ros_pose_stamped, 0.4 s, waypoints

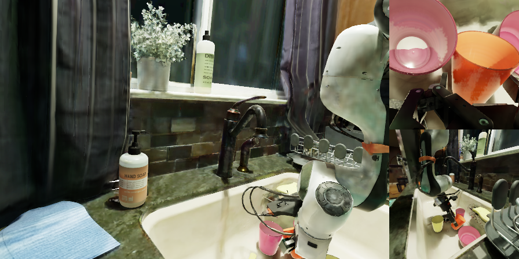R 438 -49 -180, 37 -48 -80, -35 -87 35, 79. Camera 130 603 291, 82 -55 -18, -54 -84 9
pose: {position: {x: 0.4381, y: -0.0488, z: -0.1796}, orientation: {x: 0.939, y: -0.132, z: 0.230, w: 0.221}}
gripper: {position: 0.0789}

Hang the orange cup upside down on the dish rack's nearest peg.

pose: {position: {x: 0.4433, y: -0.0537, z: -0.1878}, orientation: {x: 0.937, y: -0.135, z: 0.240, w: 0.216}}
gripper: {position: 0.0795}
